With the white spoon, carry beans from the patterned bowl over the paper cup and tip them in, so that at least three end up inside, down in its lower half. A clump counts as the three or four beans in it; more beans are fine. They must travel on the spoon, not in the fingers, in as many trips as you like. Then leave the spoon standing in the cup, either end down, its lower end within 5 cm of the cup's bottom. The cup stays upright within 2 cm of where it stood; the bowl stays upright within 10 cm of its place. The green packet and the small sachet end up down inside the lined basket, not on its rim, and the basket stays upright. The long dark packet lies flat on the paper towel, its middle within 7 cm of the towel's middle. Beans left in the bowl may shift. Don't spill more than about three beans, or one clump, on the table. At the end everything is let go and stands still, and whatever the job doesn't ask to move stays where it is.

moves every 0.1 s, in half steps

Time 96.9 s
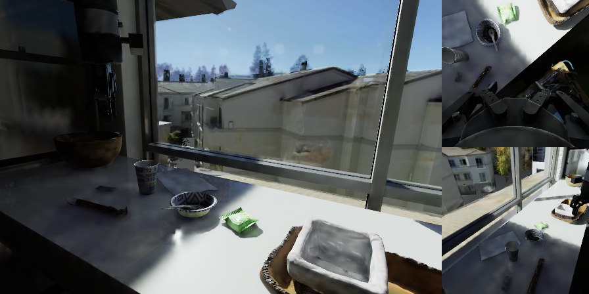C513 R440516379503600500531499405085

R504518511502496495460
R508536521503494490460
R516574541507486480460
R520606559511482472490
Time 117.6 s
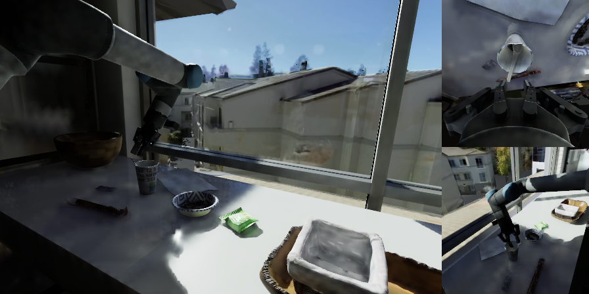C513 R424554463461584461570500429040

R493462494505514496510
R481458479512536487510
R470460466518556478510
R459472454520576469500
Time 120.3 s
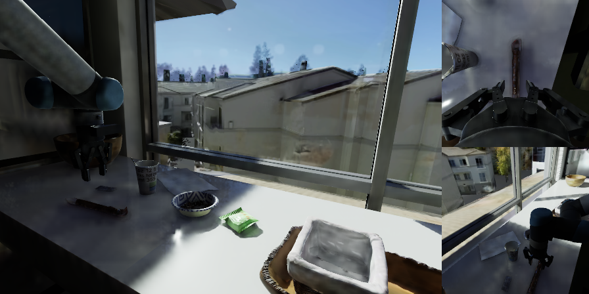C513 R400567434500600500462500407050

R500578496
R499608492
R499620492
R499624492
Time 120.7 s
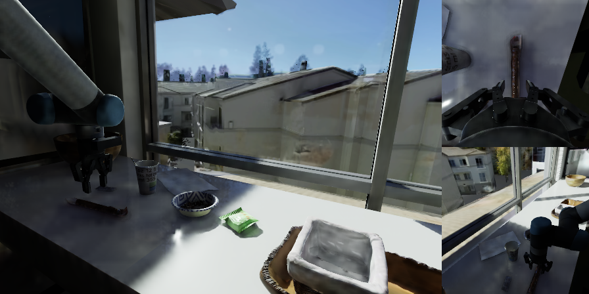C513 R400578434500600500462500407050

R500606494
R500588496
R501558497
R501536497
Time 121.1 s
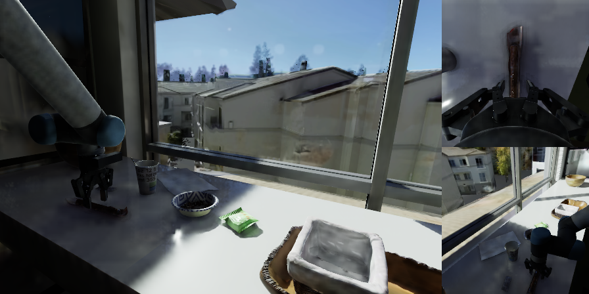C513 R400589433500600500462500407050

R502520499500500500460
R502510499500500500460
R502504499500500500460
hold
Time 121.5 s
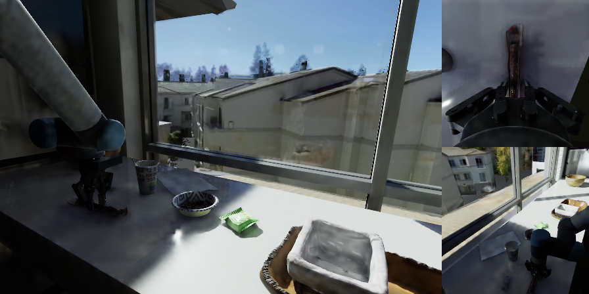C513 R400591433500600500462500407027

R502500499500500500466
R502500499500500500481
R502500499500500500488
R500500500500500500488
R500500500500500500488
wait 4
R500484500
R500468500
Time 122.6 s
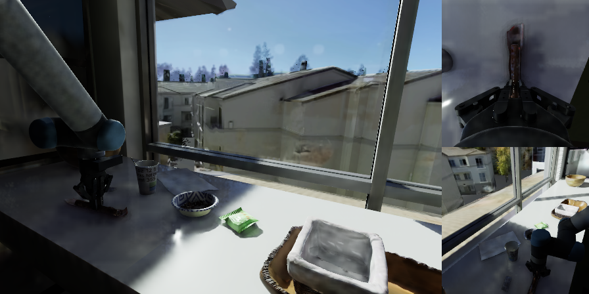C513 R400591433500600500462500407012

R500442500
R501420502
R501416504
R501420504
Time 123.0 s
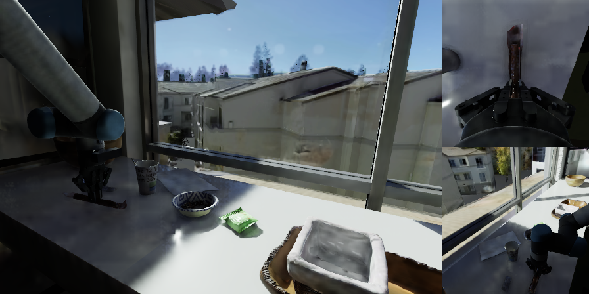C513 R400584433500600499462499407012

R501440504
R501458504
R501474504
R501482504
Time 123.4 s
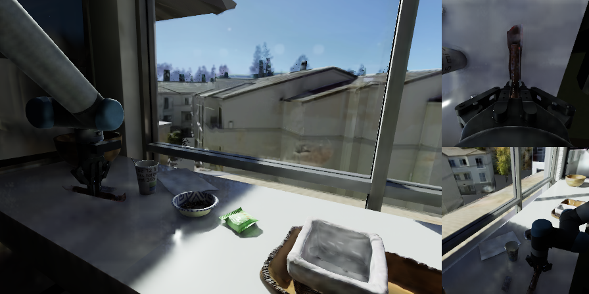C513 R400578433500600499462499407012

R501488504
R501494504
hold
hold
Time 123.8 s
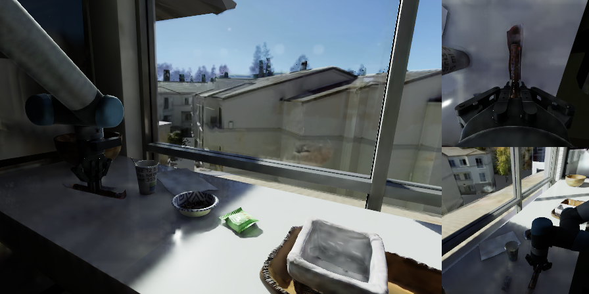C513 R400577433500600500462500407012

R500504500
R500504500
R500504500
R500504500
R499504498
R499504498
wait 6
R500476500
R500450500
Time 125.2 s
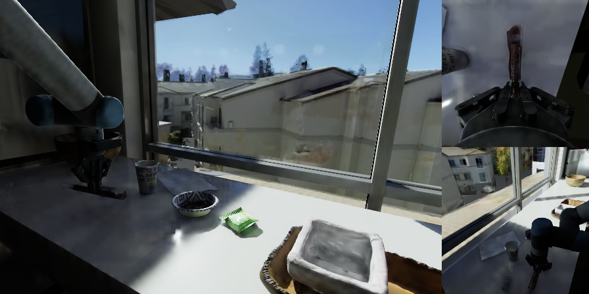C513 R400577433500600500462500407012

R501402504
R505358509500502500490
R526342529500508500490
R544338548502512499490
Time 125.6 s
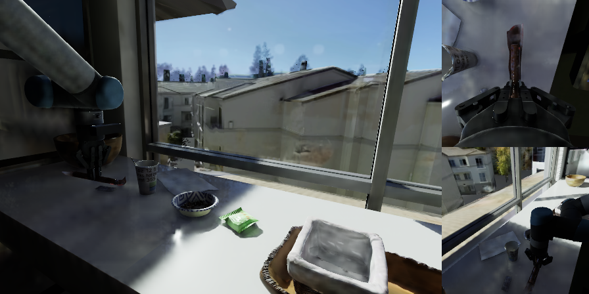C513 R401564434500600499461499408012

R576368578502522499490
R603400604502528499490
R625434626502534499490
R638462640500538500490
